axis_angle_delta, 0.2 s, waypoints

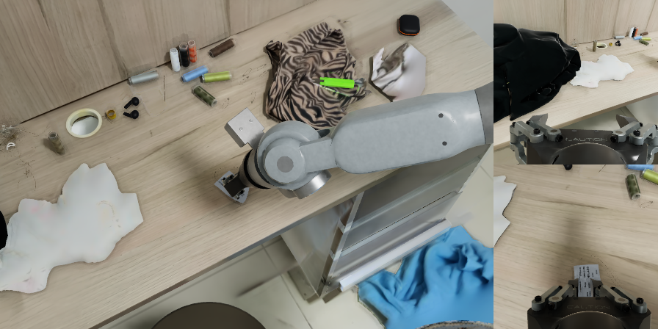R 545 -118 29, 44 10 -89, 23 -97 0, 18. L 296 440 204, 74 -33 -59, -40 -92 2, 101. Camera 85 102 977, 44 -24 -87, -48 -88 0

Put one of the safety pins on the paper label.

right position: 2.2 -0.6 1.0; rotation: 0.07 -0.01 -1.00 7.1; gripper: 1.9
